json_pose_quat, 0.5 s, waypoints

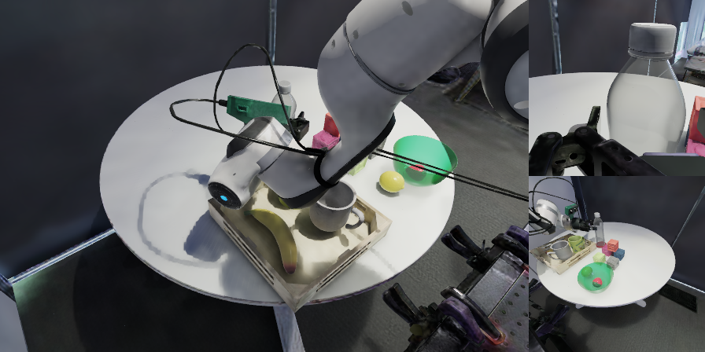R 737 27 151, 51 -86 -7, -86 -51 3, 88. Camera 218 496 606, 56 -44 -70, -61 -79 0
{"arm": {"position": [0.737, 0.027, 0.151], "rotation": [0.345, 0.643, -0.352, 0.586], "gripper": 0.088}}

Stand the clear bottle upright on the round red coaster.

{"arm": {"position": [0.741, 0.031, 0.159], "rotation": [0.338, 0.638, -0.353, 0.595]}}
